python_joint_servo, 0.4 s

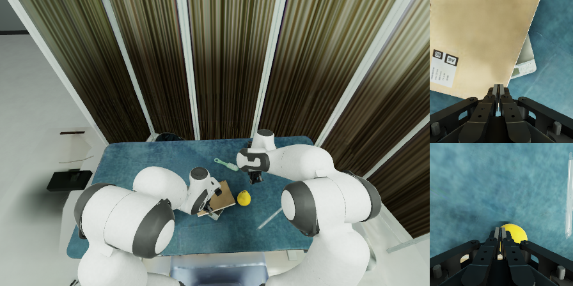R joints -4 17 12 -125 1 133 25, 512 -160 117, -17 6 -98, -88 -46 12, 1. L joints -5 7 -17 -154 2 159 -18, 380 89 70, -2 -2 -100, -77 -63 2, 1. Camera -45 15 1099, 64 2 -77, 2 -100 -1
right.servo_j([-0.062, 0.295, 0.208, -2.184, 0.024, 2.315, 0.442])
right.gripper.move(0.001)
left.servo_j([-0.091, 0.115, -0.292, -2.679, 0.035, 2.783, -0.313])
left.gripper.move(0.001)

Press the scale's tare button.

right.servo_j([-0.127, 0.110, 0.175, -2.497, 0.000, 2.518, 0.274])
right.gripper.move(0.036)
left.servo_j([-0.198, 0.093, -0.311, -2.705, 0.086, 2.794, -0.719])
left.gripper.move(0.000)
